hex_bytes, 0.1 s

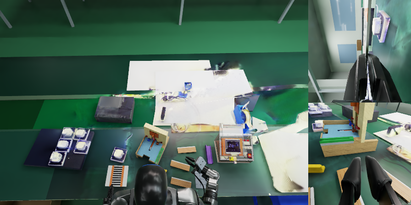R 182 1052 329, -77 18 61, 61 -5 79, 8. L -247 1096 188, 2 4 100, -1 100 -4, 3. Camera 1178, -1 82 57, 100 1 0

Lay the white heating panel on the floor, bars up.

800800800800800800E5A8537CD89C7F889D80BFFF
